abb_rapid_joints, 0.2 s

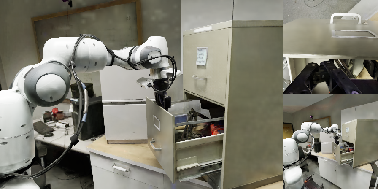R joints -9 5 -7 -89 -2 99 25, 583 -175 386, 5 -5 -100, 65 76 0, 56. Camera -173 -556 680, 81 54 -23, 54 -84 -5
MoveAbsJ [-9.0,5.3,-7.3,-89.3,-1.8,98.5,24.9], vmax, fine, tool0;
g_MoveTo 55.7;

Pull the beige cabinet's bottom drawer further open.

MoveAbsJ [-7.7,-2.4,-6.3,-98.7,-2.7,101.2,27.7], vmax, fine, tool0;
g_MoveTo 55.6;
